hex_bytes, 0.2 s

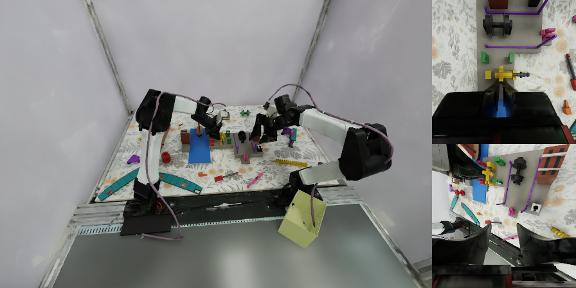R 185 559 630, -55 71 44, 83 51 23, 61. L 16 646 745, 73 68 6, 7 1 -100, 9. Camera 707, 0 69 73, 100 0 0

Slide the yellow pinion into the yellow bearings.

8008008008008008004E47EC80E7F3800800800FFF
